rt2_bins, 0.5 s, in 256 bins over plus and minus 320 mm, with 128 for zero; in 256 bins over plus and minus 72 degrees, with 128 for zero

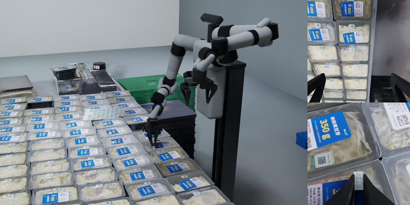R 374 146 72, 18 62 -77, 97 -26 2, 12. L 297 450 397, 3 0 -100, -100 1 -3, 89. Camera 920 1635 878, -32 -88 -34, -94 34 0

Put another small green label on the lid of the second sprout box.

0 129 129 126 128 128 128 225 128 128 128 128 128 128 3
